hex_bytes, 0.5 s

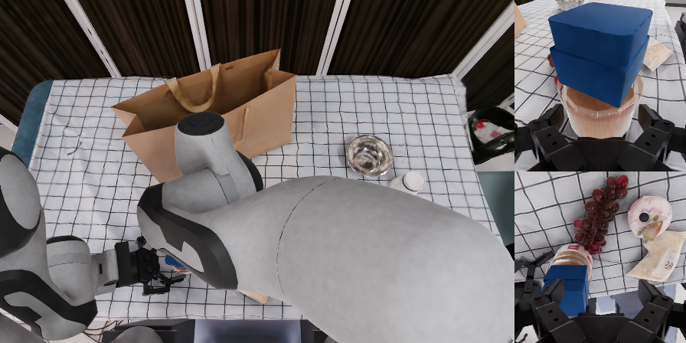R -106 716 139, -7 95 -32, 97 0 -23, 85. L -195 829 94, 84 50 23, 27 0 -96, 85. Camera 860, 0 93 37, 100 0 0

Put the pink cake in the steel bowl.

9AEA7C9577F9A5F80400C7A2803663800800800001
